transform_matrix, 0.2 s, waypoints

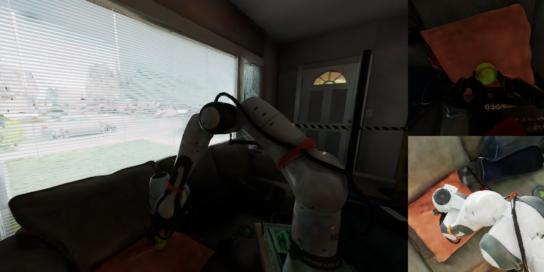R 567 -209 200, 7 -5 -100, 68 74 1, 63. Camera 245 458 833, 15 -97 -17, -99 -15 -1
matrix: -0.732 0.678 0.066 0.567 0.676 0.735 -0.051 -0.209 -0.083 0.007 -0.997 0.200; gripper: 0.063

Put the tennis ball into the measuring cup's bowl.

matrix: -0.728 0.683 0.053 0.551 0.682 0.730 -0.042 -0.206 -0.067 0.006 -0.998 0.252; gripper: 0.023
